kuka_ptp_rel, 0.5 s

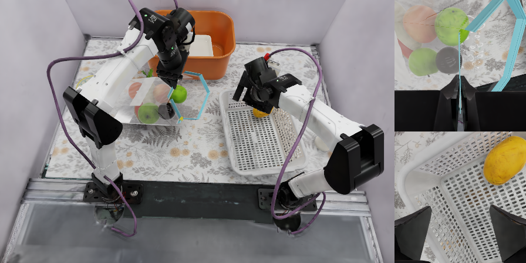R joints 29 83 65 -41 17 44, 314 -163 143, 58 -2 -81, -28 -94 -17, 81. L joints -35 108 123 -87 -4 -17, 300 98 247, 29 -13 -95, -30 -95 3, 1. Camera -180 20 853, 46 0 -89, 4 -100 2

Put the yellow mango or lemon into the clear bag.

R: PTP_REL {A1 -1.43, A2 2.85, A3 0.64, A4 -2.01, A5 3.82, A6 3.53}
R: GRIP(82.6)
L: GRIP(0.2)
